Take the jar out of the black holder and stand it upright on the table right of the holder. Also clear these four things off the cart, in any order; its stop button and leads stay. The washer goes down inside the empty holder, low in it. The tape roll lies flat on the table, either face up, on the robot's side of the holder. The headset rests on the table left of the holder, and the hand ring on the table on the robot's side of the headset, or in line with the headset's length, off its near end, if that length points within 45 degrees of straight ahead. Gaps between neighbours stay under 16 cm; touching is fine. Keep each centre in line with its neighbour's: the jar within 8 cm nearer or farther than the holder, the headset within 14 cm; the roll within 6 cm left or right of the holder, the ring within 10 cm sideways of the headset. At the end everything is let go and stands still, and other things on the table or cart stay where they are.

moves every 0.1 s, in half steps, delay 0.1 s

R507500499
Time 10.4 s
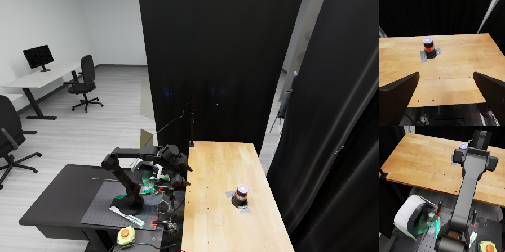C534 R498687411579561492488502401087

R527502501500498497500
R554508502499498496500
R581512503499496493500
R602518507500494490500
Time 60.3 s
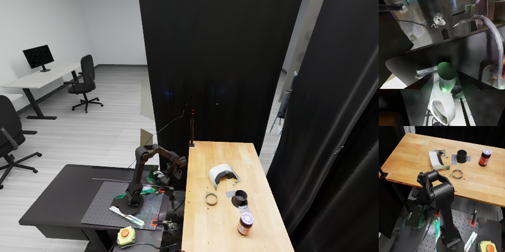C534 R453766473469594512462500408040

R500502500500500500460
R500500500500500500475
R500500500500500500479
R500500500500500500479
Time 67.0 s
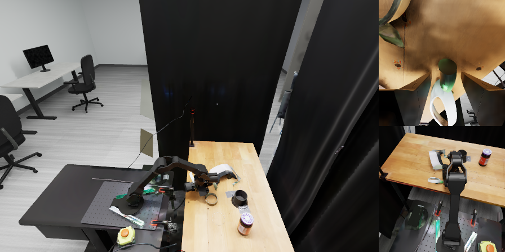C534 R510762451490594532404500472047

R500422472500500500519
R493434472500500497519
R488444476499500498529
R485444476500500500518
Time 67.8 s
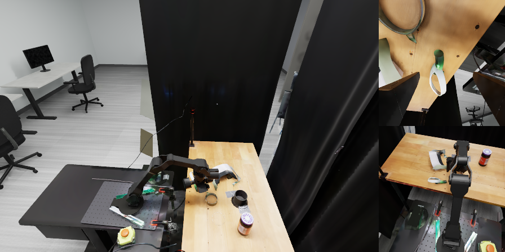C534 R508744444490594532404500472086

hold
hold
hold
hold
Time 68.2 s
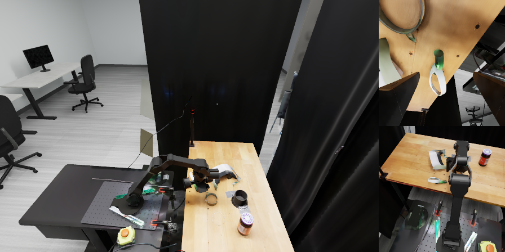C534 R508744444490594532404500472086

hold
hold
hold
hold
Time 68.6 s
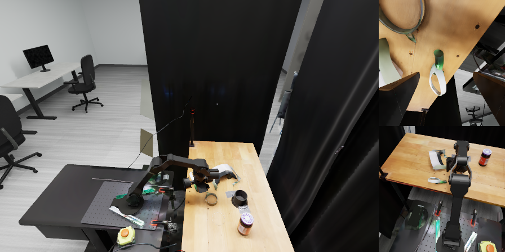C534 R508744444490594532404499472086

hold
hold
hold
hold
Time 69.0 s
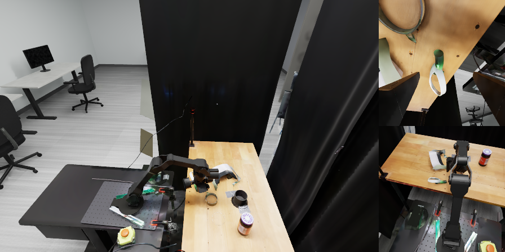C534 R508744444490594532404499472086

done
